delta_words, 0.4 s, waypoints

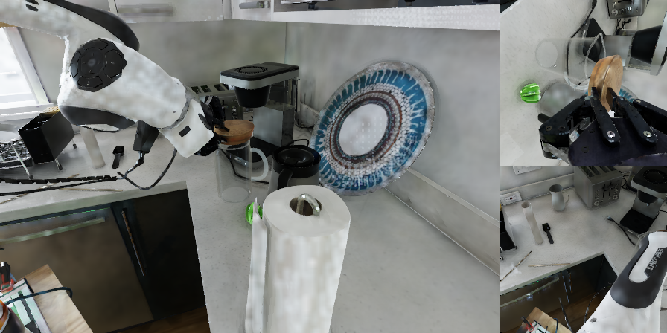R -73 253 579, 33 60 73, 22 -80 56, 21. Camera 514, -1 51 86, 100 2 0

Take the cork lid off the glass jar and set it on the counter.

R left 26 down 2 near 96 tipaway 2 ccw 2 tipleft 1 close 18
